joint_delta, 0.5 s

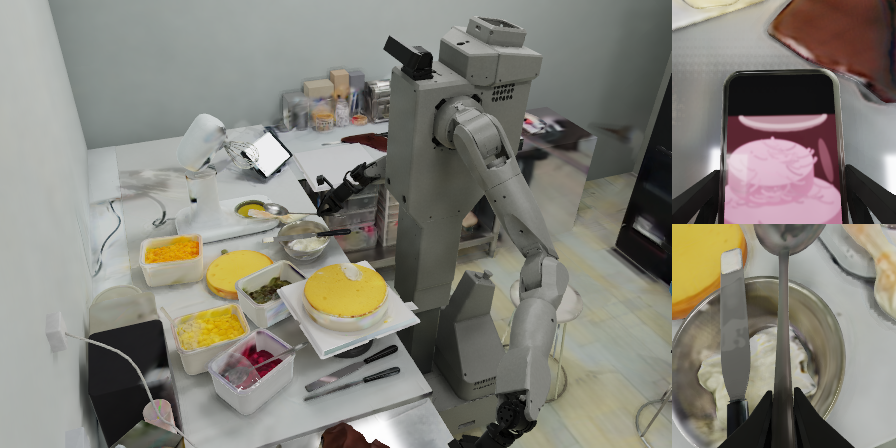R joints 41 -13 8 138 -43 -31 -45, 326 -224 134, 73 -14 -67, -37 -91 -21, 13. L joints -19 42 41 -64 1 28 54, 348 839 49, 57 2 -82, 2 -100 -1, 76. Camera 900 1491 1321, -29 -77 -56, -94 35 0

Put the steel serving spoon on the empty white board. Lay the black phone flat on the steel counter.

R561567405510506510528487 L590534448652499446485494
